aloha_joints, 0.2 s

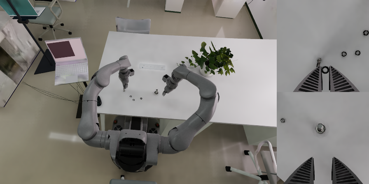R joints 38 -43 -138 -92 103 -58 10, 534 -244 129, 11 9 -99, 65 -76 1, 43. L joints -22 9 132 -56 -84 62 -40, 587 135 99, 0 0 -100, -79 -61 0, 17. Camera -170 -23 1293, 51 2 -86, 8 -100 3
[-0.382, 0.149, 2.304, -0.979, -1.460, 1.087, -0.704, 0.14, 0.672, -0.744, -2.412, -1.609, 1.802, -1.016, 0.182, 0.36]

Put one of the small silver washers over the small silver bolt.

[-0.358, 0.118, 2.368, -0.894, -1.428, 1.022, -0.788, 0.11, 0.672, -0.744, -2.412, -1.609, 1.802, -1.016, 0.182, 0.36]
